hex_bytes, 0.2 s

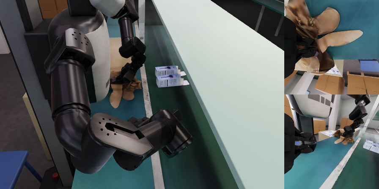R -52 649 686, -47 47 75, 41 87 -28, 3. L -156 747 1180, -58 76 29, -77 -63 10, 2. Camera 818, 0 58 81, 100 0 0

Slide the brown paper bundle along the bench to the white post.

800800800800800800F6B7E88067FD7F87FA813F5A
